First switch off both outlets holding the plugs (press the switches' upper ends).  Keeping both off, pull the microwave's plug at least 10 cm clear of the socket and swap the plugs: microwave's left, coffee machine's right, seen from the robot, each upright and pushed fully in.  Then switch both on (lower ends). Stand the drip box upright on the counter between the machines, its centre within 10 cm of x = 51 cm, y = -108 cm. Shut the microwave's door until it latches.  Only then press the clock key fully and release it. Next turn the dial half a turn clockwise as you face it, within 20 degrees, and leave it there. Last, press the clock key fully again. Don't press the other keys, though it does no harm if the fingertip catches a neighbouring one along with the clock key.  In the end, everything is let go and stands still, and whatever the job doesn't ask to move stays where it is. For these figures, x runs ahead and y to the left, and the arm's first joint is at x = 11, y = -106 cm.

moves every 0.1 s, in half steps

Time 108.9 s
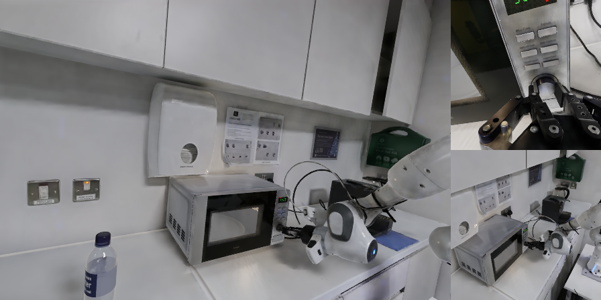C506 R570600472444523580582527550030e659500367

R500502500473504565490
R500502500475508568490
R500502500478510569490
R500502500481514566490
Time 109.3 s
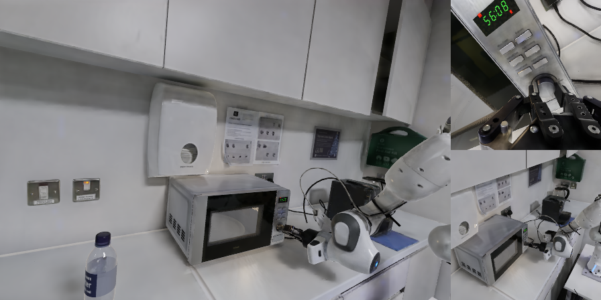C506 R570600472440511580568559543030e659498374

R500502500481518566490
R500502500480524565490
R500502500481526563490
R500502500483530562490
